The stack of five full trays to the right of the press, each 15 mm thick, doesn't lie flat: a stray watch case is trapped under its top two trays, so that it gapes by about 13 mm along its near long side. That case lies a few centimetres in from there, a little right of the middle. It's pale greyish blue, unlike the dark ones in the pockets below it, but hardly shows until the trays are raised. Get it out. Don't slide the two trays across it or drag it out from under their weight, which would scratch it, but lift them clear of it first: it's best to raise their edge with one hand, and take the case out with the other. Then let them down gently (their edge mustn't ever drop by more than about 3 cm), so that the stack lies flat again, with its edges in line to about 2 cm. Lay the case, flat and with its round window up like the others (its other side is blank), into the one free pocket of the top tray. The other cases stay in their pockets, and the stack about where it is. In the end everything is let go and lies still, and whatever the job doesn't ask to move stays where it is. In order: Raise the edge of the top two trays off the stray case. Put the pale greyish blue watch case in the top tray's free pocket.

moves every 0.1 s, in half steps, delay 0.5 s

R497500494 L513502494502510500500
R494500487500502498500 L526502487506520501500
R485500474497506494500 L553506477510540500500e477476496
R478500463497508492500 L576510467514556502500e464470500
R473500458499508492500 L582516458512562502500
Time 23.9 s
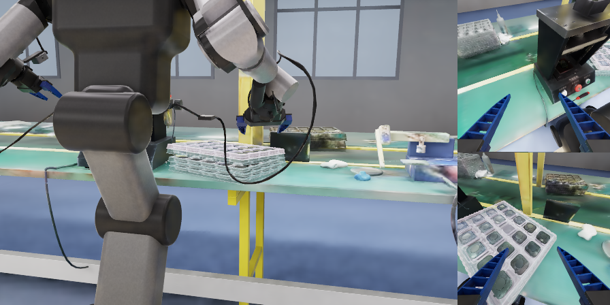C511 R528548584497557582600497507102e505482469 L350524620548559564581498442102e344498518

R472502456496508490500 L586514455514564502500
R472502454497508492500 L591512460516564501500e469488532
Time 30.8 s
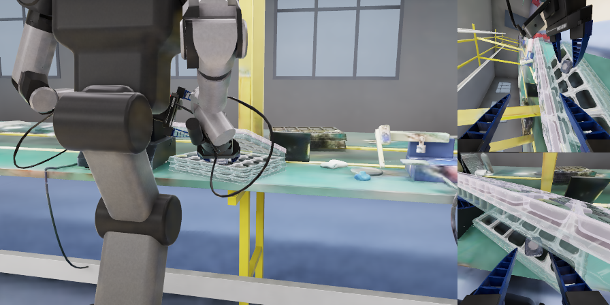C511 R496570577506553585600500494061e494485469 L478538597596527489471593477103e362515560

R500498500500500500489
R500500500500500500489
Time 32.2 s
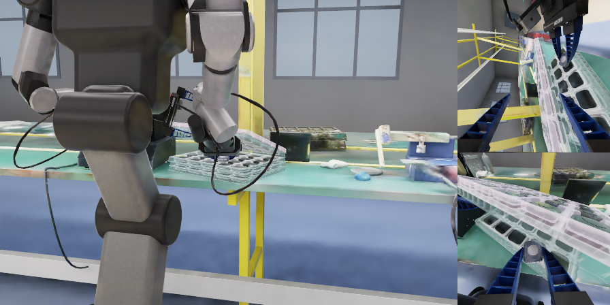C511 R496567570502552585600499498038e505478467 L478538597596527489471593477103e362515560

R497498492
hold
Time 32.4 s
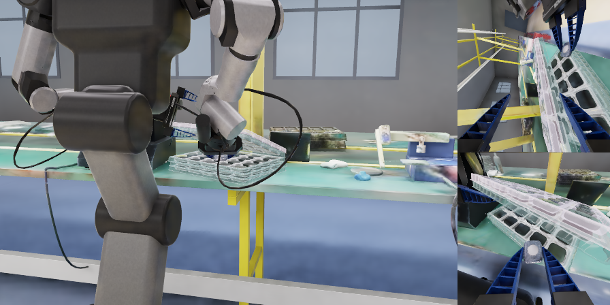C511 R495564563493552585600499508038e517471468 L478538597596527489471593477103e362515560

hold
hold
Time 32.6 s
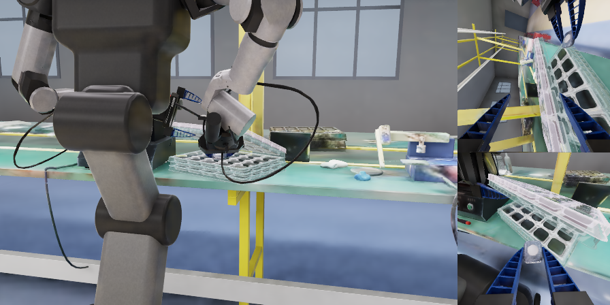C511 R494563558488553584599499514038e523467469 L478538597596527489471593477103e362515560

L500506498
L497512496
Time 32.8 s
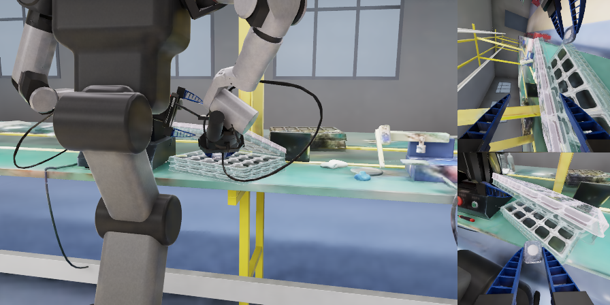C511 R494562558488553584599499515038e524466469 L478538597596527489471593477103e362515560

R500496502 L495528493
R500492502500496500490 L492540491
R503484506500494500490 L492548491
R503476508500492500490 L492548491
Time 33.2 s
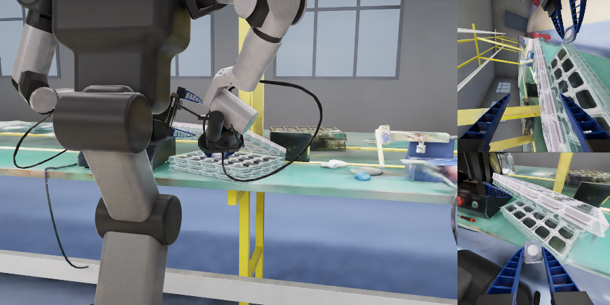C511 R494562557488553584599500515038e524466469 L478538596596527489471593477103e362515560

R504472510500490500490 L495548493
R504472510500488500490 L495546495
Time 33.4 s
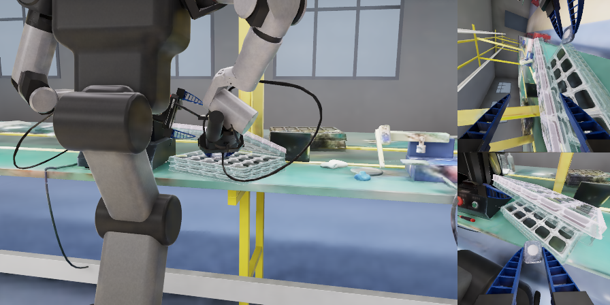C511 R494562558488553584599500515038e524466469 L477540596596527489471593477103e362515559

R506476523500486500490 L495538495
R508480535498482500490 L495532497
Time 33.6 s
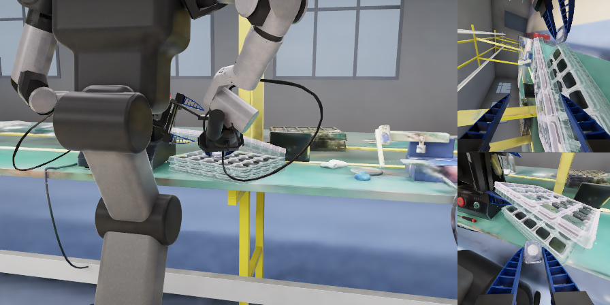C511 R494561558486553584599500517038e525465470 L476546595596527489471593478103e363516558

R512484561500476498490 L493522493
R515488577500470498490 L490514490e486496502
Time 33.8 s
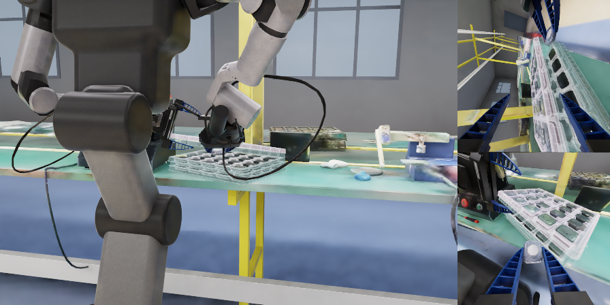C511 R494558559483553583598500520038e528462471 L476551594596527489471593478103e364516557

R517488586502468498490 L485510482e479494497
R517492586502466498490 L482510475
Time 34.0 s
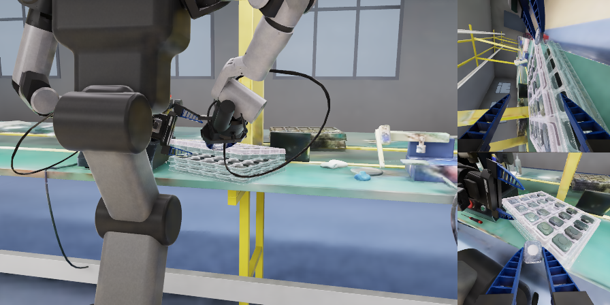C511 R494555560479553582597500525038e532460473 L476555593596527489471593478103e365516556

R516500584499466496490 L476498478496502503500
R518504584499466494490 L472488478492502503500
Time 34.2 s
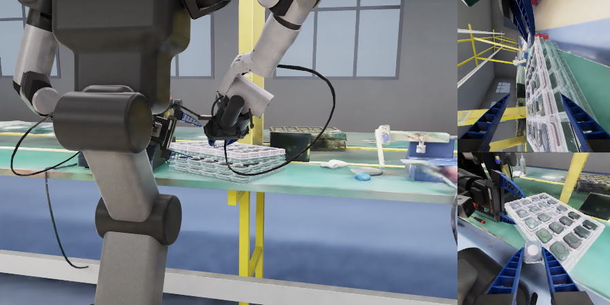C511 R495554565472554579595501533038e537459478 L475557593596527490471593477103e365516556

R518508584499466494490 L466484481489504506500
R521510586501466492490 L462478482485504507500
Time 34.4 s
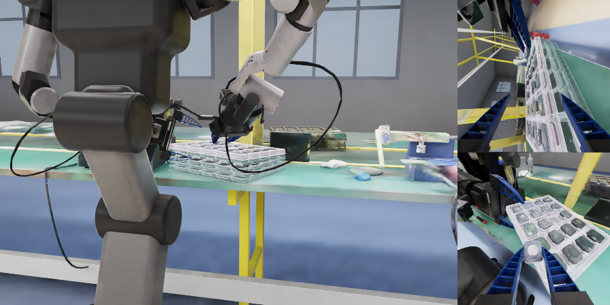C511 R496553572466554577592501540038e542459484 L475557592596527490472593477103e364516555

R521512586501470492490 L469482487491502506500
R520512584501472494490 L476492492495502505500
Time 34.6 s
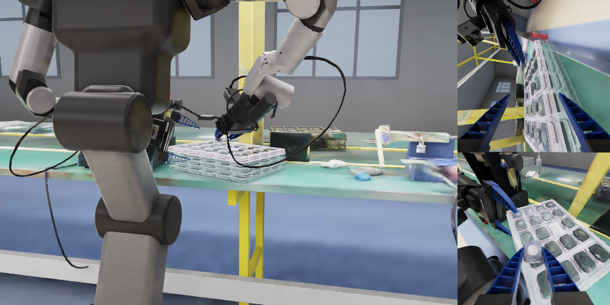C511 R498553582455555570585502553038e552458500 L473556590596527489471593476103e361516554

R516514568501478496490 L485502496
R518518556501484496490 L490508500
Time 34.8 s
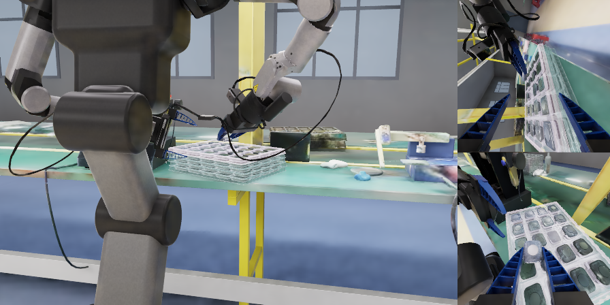C511 R499555589447556564578502562038e556457513 L470554588595527487470591472103e358514553

R512516534502492498490 L494508499
R508510523 L494508501
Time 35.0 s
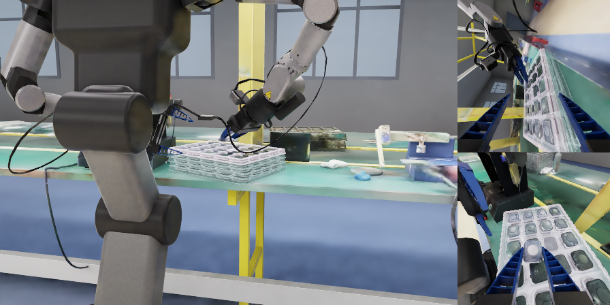C511 R501556597442558557571501571038e557457525 L467550587595528485469590469103e355513554

R503504508 L494508501
R501500504e498494512 L494508501
